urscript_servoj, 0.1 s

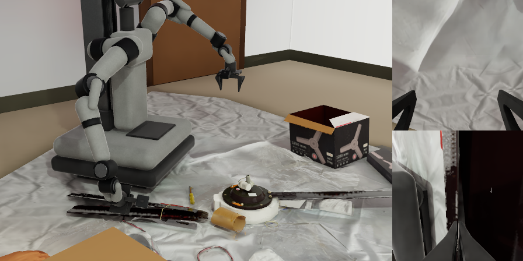R joints -8 73 -50 -66 62 22 -70, 178 -376 57, 1 80 -60, 6 -60 -80, 2. L joints -56 97 -69 -112 -2 4 -59, 305 424 308, 0 0 -100, -100 -2 0, 89. Camera 951 -1698 896, -34 88 -34, 93 36 0
servoj([-0.1464, 1.2797, -0.8811, -1.1575, 1.0864, 0.3852, -1.2241]) # right
rq_move(249) # right
servoj([-0.9836, 1.6999, -1.2112, -1.9565, -0.0340, 0.0665, -1.0256]) # left
rq_move(3) # left

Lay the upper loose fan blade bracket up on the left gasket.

servoj([-0.2069, 1.4067, -0.9317, -1.2581, 1.1315, 0.3957, -1.2216]) # right
rq_move(255) # right
